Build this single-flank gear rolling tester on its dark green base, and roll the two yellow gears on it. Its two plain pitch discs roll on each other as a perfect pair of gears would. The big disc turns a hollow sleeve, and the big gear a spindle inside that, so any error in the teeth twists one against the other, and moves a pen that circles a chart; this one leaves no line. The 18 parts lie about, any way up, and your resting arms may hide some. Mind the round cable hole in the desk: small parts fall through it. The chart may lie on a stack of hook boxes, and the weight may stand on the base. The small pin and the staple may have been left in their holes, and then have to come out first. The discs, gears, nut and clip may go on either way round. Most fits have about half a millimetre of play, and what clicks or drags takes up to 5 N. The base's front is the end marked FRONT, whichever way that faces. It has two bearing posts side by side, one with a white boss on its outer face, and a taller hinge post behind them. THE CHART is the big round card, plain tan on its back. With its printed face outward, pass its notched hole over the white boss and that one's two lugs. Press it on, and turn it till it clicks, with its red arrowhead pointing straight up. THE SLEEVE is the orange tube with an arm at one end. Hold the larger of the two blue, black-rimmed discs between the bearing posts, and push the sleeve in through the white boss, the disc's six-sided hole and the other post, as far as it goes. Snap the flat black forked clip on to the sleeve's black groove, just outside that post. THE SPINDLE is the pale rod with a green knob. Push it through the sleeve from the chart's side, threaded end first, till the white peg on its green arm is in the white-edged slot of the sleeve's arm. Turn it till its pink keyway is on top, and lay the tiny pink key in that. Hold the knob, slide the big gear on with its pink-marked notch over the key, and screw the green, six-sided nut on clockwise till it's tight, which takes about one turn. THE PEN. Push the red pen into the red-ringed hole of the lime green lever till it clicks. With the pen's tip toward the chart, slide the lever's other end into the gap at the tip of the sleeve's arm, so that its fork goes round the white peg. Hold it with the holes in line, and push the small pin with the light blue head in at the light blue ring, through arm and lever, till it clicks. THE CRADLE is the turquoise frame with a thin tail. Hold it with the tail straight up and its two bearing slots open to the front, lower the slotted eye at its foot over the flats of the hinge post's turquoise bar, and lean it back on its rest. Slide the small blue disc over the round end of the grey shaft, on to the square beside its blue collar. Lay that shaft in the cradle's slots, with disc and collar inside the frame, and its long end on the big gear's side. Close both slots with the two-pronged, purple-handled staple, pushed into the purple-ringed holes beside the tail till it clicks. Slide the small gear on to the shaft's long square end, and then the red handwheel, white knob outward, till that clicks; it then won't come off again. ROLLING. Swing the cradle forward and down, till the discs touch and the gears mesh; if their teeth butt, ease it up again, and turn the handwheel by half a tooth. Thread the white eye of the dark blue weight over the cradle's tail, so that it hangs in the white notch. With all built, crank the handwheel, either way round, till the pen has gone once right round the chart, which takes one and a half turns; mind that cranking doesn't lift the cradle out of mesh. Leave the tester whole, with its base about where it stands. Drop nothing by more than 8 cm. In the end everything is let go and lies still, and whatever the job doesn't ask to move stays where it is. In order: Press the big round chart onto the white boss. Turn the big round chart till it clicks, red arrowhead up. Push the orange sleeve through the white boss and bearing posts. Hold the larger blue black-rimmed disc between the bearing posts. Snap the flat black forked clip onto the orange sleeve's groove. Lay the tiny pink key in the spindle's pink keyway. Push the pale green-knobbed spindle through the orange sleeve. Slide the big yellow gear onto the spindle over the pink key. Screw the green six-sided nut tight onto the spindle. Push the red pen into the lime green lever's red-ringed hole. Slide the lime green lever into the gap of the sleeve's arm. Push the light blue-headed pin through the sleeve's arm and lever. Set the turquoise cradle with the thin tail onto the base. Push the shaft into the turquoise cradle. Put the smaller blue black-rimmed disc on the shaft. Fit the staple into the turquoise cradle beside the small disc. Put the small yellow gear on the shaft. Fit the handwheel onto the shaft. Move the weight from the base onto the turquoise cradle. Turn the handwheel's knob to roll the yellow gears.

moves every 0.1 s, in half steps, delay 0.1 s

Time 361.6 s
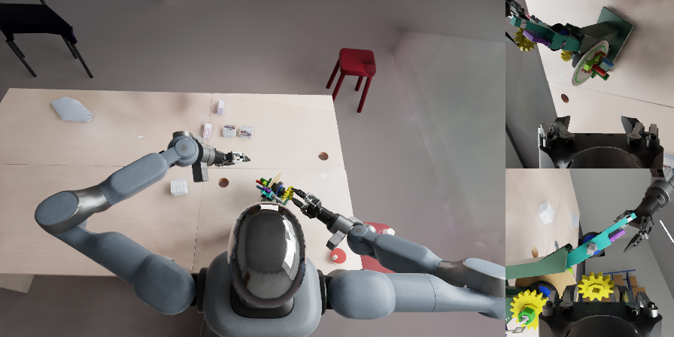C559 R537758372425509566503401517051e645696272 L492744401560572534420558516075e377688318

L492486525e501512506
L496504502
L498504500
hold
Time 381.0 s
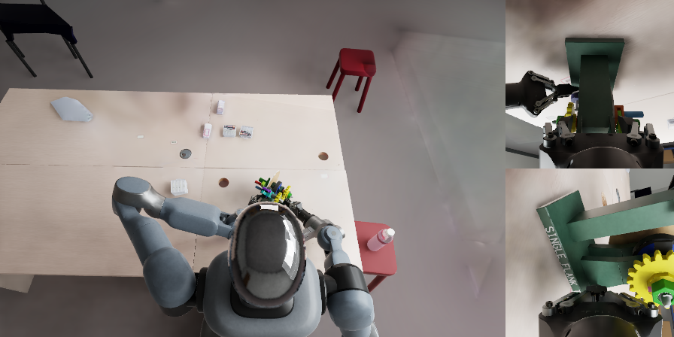C559 R535812393446536576494408539000e585775246 L519784378540564566415499552060e402716345

R484486504 L502500500500502498460
R484486503 L502500500500502498460
R484486503 L504500500500500500460
R484486504
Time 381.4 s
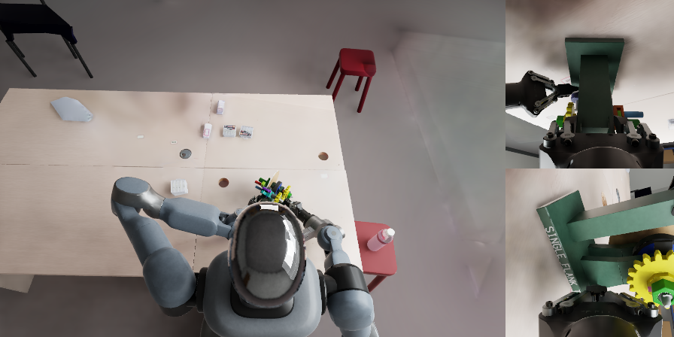C559 R535812393446536576494408539000e585775246 L519784378540564565415500553053e402716345

R484486504
R484486503
R484486503
R484486504
R484486504
R484486503
R484486503
R484486504
R484486504
R484486503
R484486503
R484486504
R484484504 L496500498
R482484502 L492500497502498496490
R484482503 L488500499
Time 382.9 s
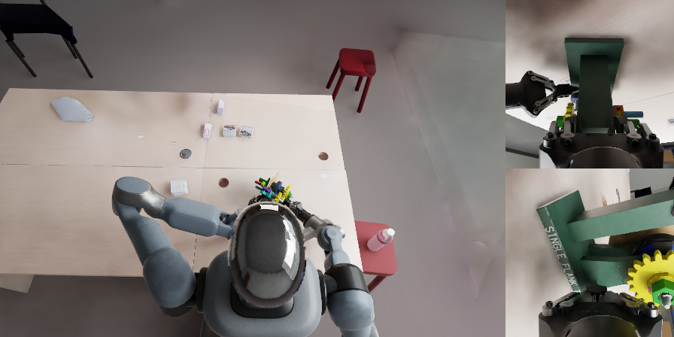C559 R535812393446536576494408539000e585775246 L519784378540564566415500552053e402716345

R484482503 L486502497500496498490
R484484503 L488502495
R486488503 L486502495500498498490
R488488501 L482502494502496498490
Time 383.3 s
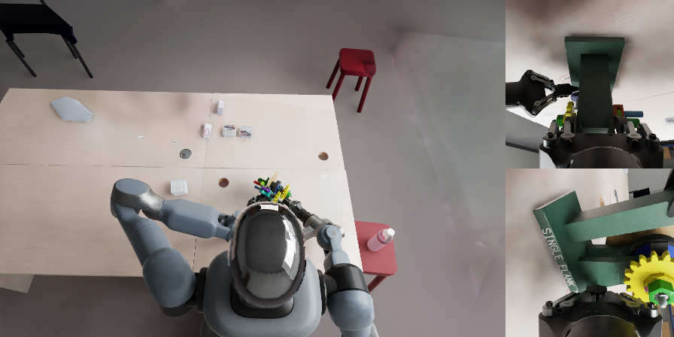C559 R535811393446535576494408538000e585775246 L518784378540562567414501551053e401717344

R488490501 L484502495
R492492499 L490502495
R494496499 L492502497
R494496499 L492502497
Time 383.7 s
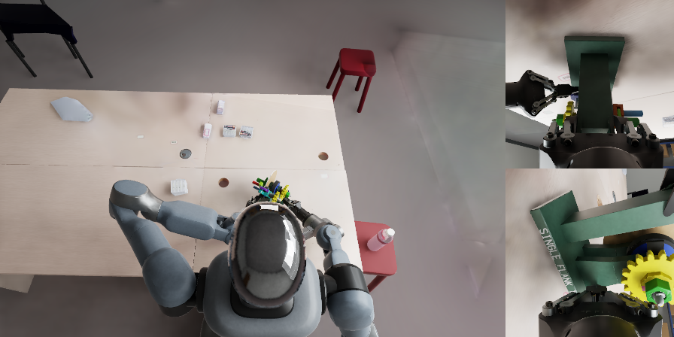C559 R534810393446535576494408538000e585776246 L517784378540561568413502550053e400717343

R496496500 L492502497
R496496500 L492502497
R496496500 L492502497
R496496500 L492502497
R496498500 L492502497
R496498500 L492502497
L492502497
L492502497
L492502497
L492502497
L492502497
L492502497
L492502497
L492502497
R495496506 L492502499498496502490
R491494509 L492502499498492502490
R491494511 L492502501500492500490
R493496511 L494502501500492500490
R495498510 L494502499
